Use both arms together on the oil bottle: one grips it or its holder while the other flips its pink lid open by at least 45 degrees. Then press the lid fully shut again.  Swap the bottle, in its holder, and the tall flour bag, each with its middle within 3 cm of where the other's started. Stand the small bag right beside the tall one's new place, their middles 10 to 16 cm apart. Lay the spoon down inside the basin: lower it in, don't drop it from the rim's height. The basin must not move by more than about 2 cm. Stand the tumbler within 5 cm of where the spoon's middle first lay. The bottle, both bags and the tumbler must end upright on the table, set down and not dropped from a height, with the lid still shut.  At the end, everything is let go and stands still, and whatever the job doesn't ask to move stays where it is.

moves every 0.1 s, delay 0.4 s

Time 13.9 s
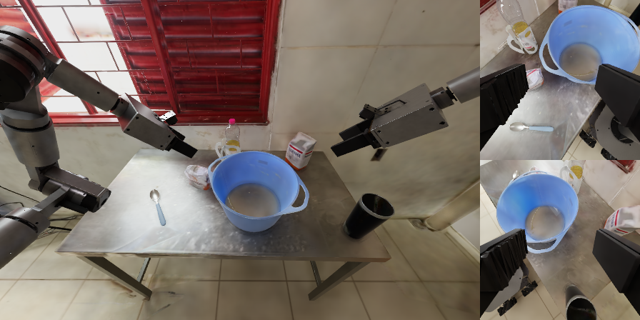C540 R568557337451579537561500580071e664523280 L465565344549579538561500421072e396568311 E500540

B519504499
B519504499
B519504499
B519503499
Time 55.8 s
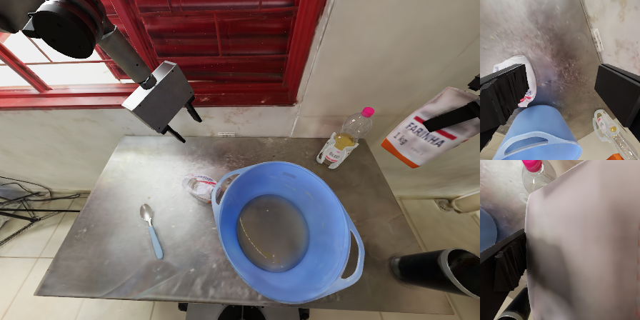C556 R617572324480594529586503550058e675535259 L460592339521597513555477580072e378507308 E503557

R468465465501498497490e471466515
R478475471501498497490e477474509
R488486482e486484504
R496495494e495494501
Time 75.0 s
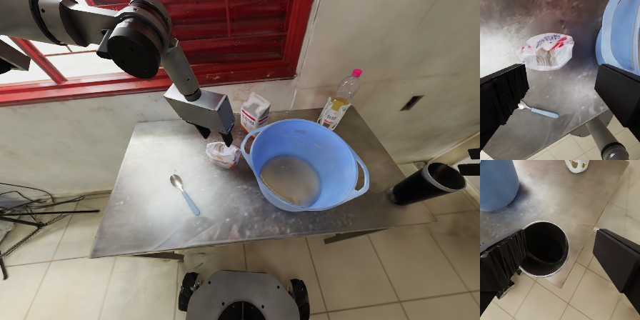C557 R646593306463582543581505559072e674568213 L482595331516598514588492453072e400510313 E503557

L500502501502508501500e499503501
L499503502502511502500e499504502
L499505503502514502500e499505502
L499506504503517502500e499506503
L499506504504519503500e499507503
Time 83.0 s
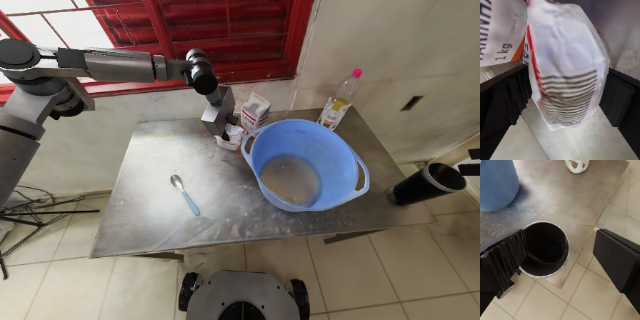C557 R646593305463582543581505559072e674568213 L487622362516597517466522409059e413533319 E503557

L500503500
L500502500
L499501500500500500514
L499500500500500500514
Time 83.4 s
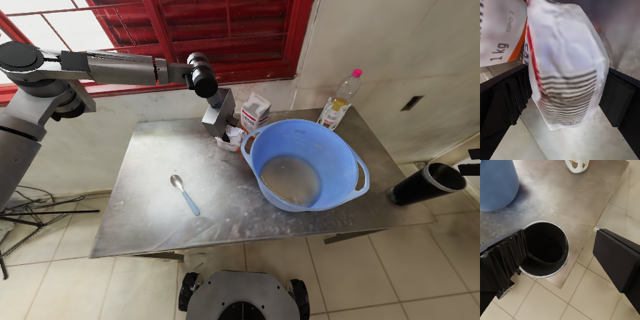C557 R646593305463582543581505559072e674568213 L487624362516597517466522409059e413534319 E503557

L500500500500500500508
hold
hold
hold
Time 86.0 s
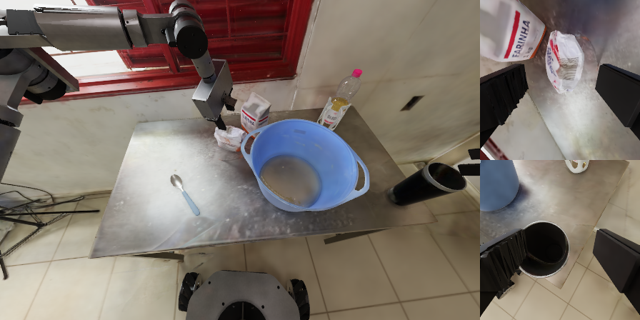C557 R646593306463582543581505559072e674568213 L486601360516597518467522408073e410523317 E503557

hold
hold
hold
hold
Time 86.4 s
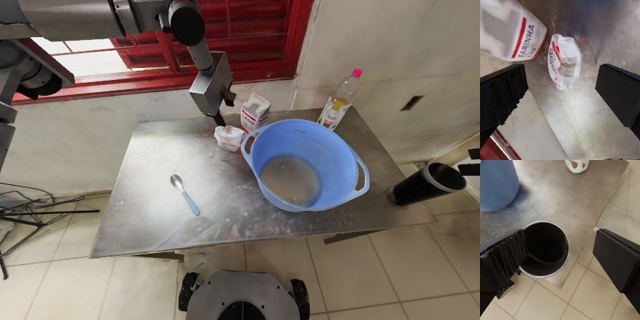C557 R646593306463582543581505559072e674568213 L486596359516597518466522408073e410520316 E503557

L497508492497502500500e496505502
L488528473491508500500e482521508
L476549449485515499500e464540512
L464557431481519497500e447554510
L454551422481521494500e436560501
L447541422484520493500e431558490
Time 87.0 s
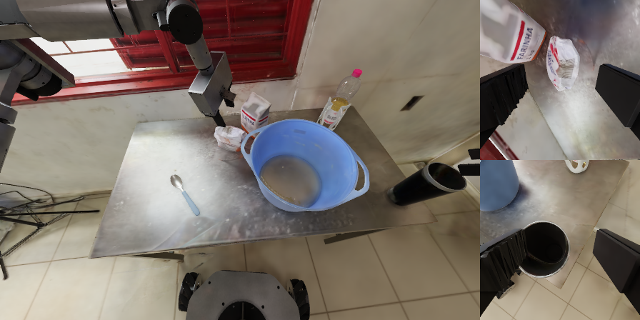C557 R646593305463582543581505559072e674568213 L486598356518597514463520409073e407523317 E503557

L444528429488518493500e433549480
L447516440492516493500e438536474
L457509455496511495500e451523475
L473504474499506497500e470512482
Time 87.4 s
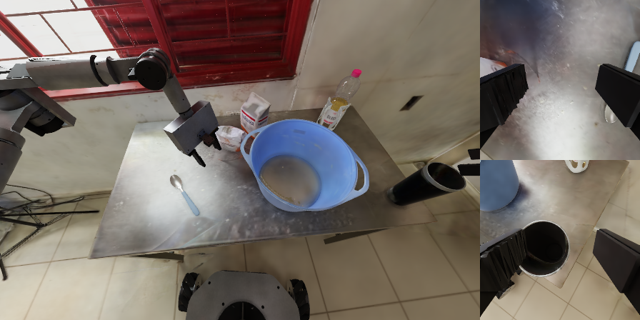C557 R646593306463582543581505559072e674568213 L469620326522596483438500422073e385544319 E503557

L489501492e488504492
L498500498
L500500500
hold
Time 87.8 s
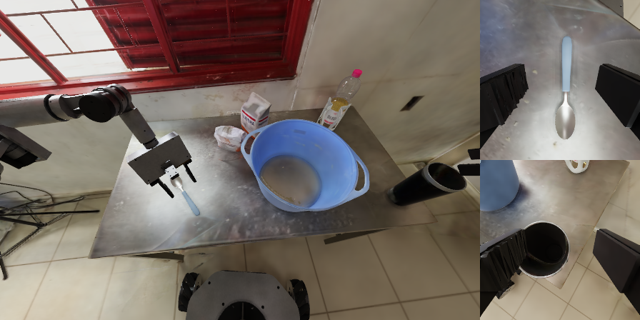C557 R646593306463582543581505559072e674568213 L450625305525592469423499436073e363557311 E503557

hold
R502505503501500501494 L502504502500500500494
R503509506501500501494 L504508503500499500494
R503509506500500500487 L504508503500499500487
R501510503500500500487 L502507501500500500487
R500512500500500500487 L500508500500500500487
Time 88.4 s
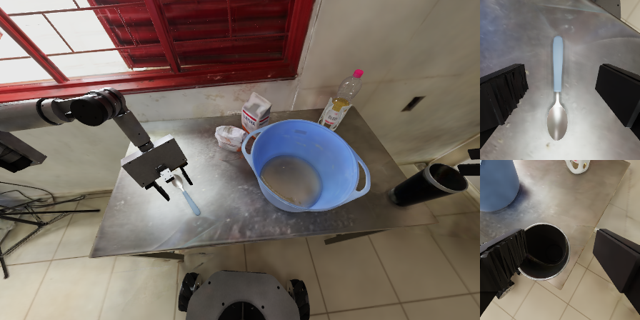C557 R646593306463582543580505559070e674568213 L447626303525591468422500438072e360559309 E503557

R500513500500500500487 L500508500500500500487
R500514500500500500490 L500508500500500500487
R500514499500500500495 L500508500500500500491
R500513499 L499508500e501510498
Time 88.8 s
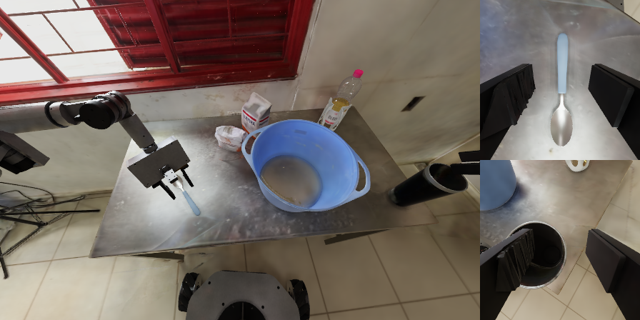C557 R646598307462582543580505559052e673569213 L449629303526591468422500437055e361560309 E503557

R500513500 L499508500e501510498
R500509500 L501505499
R500503500 L500508500
L500512500
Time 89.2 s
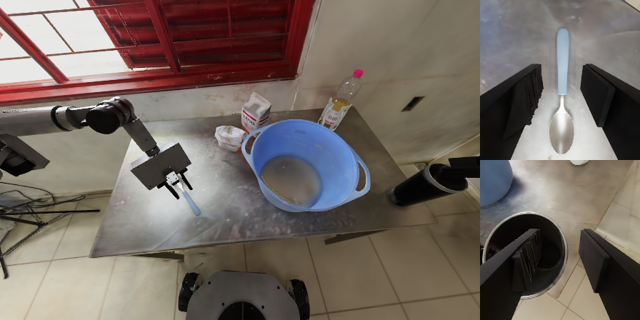C557 R646604307463582543580505559041e672572211 L448633304526591468422500437040e361562309 E503557

L500514500
L500514500
L499509499
R500503500 L499506500
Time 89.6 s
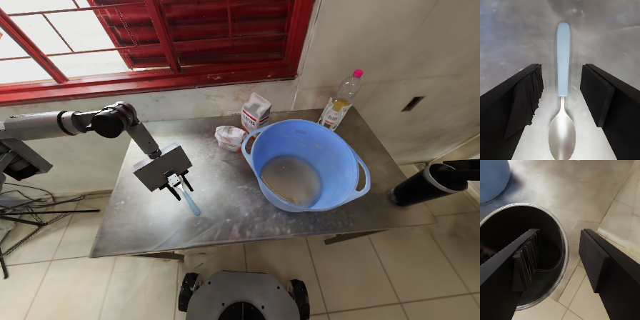C557 R646607307462582543580505559041e671573210 L449636304526591469422500437040e361564308 E503557

R500506500 L500506501
R501504499500500500494 L500504500500500500494e502507499
R501500499500500500494 L500501500500500500494e501506499
R500499500500500500487 L501500500500500500487
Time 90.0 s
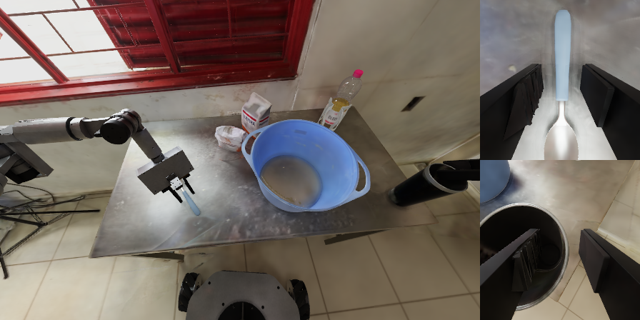C557 R646607308462582543580505559041e671573210 L448641303526591468422500437040e361566308 E503557

R500500500500500500487 L500500500500500500487
R500500500500500500487 L500500500500500500487
R500499500500500500487 L500500500500500500487
R500499500500500500490 L500500500500500500490
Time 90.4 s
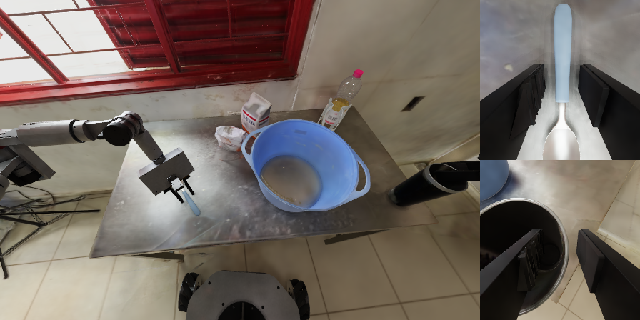C557 R646609307462582543580505559031e671574210 L448642303526591468422500437031e361568307 E503557

R500500500500500500492 L500500500500500500491
R500500499500500500493 L500499500500500500491
R500499500500500500495 L500499500500500500495
R500499500500500500495 L501500500500501500495
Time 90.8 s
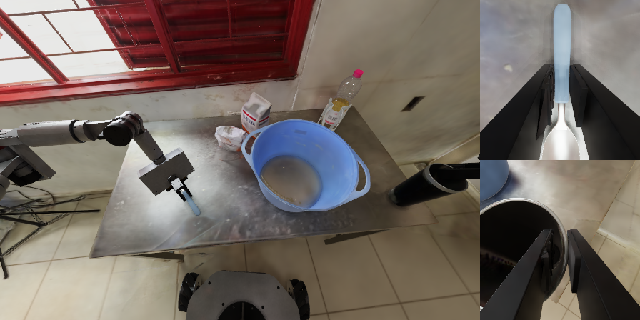C557 R646609308462582543580505559012e671574210 L448643303526591468422500437015e361568307 E503557

R500497500500500500504 L500497500500500500495
R501494500 L500493500500500500504
R501489500 L500490501
R500486500 L501487501
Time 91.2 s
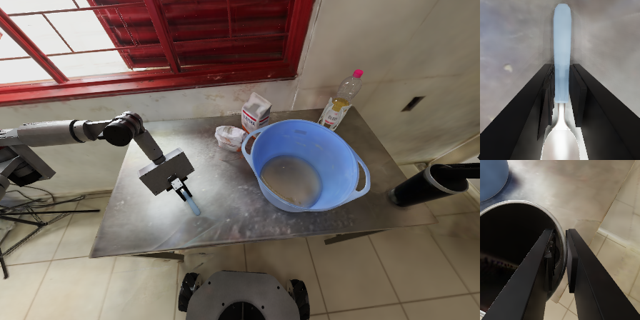C557 R646608308462582543580506559010e671573210 L448643303526591468422500437015e361568307 E503557

R500486500 L501485500
R500486500 L501485501
R500486500 L500486501
R500485500 L500485501
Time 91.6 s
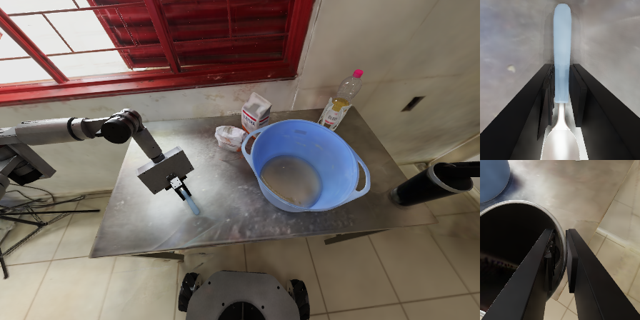C557 R647606307462582543580505559010e672572211 L448640303525591468422499437015e361567308 E503557

R500489500 L501489501
R500495500 L501495500e501504500
Le501505499
hold
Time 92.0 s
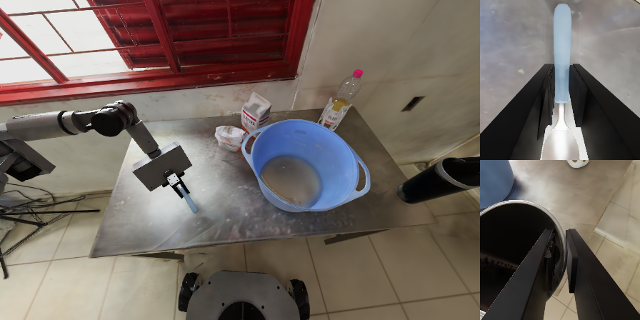C557 R647600308463582544580505559010e673570212 L448635303525591468422499437015e361565308 E503557

hold
hold
hold
hold
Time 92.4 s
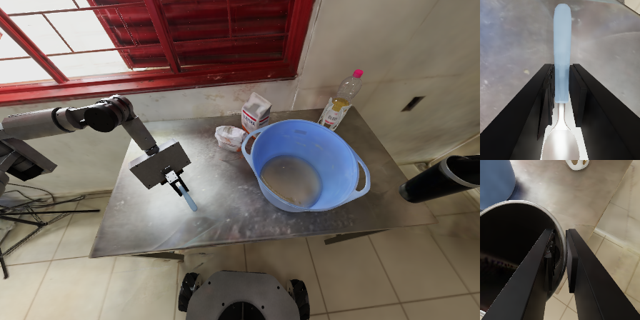C557 R647598307463582543580505559010e673569213 L449631304526591468422500437015e362565308 E503557

L505491503500499500500e504497503
L516469508500495500500e512489510
L527443511500492499500e521478516
L531427508501492499500e526469518
L529422504501493499500e528463517
L522432499501495499500e523466512
L513455497502497500500e515477507
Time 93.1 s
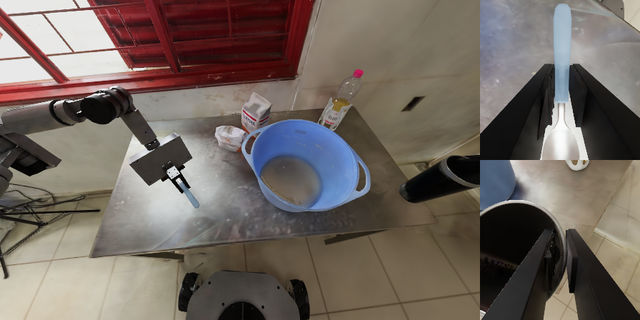C557 R647598307463582543580505559010e673569213 L452623305527591468426499433015e365562311 E503557

L505481499e506490502
L501495500
hold
hold
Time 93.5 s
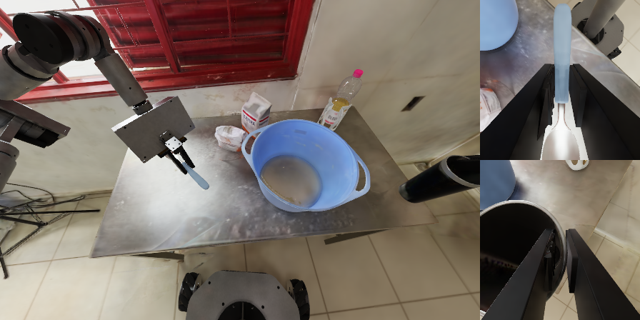C557 R647598307463582543580505559010e673569213 L463594306530591472433500426015e374550317 E503557

hold
L507500501499499500500e505500501
L524499504497495500500e519497505
L545499507495490501500e536492509
L564500509494486502500e553487509
L578501510495482503500e566483506
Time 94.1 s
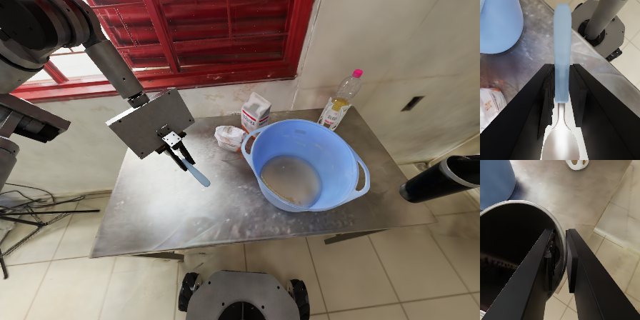C557 R647598307463582543580505559010e673569213 L464591306530591473433500426015e378547318 E503557

L586503508497480504500e575480500
L590505509499478504500e579477491
L588505508502478504500e578476482
L581503508505478503500e574478474
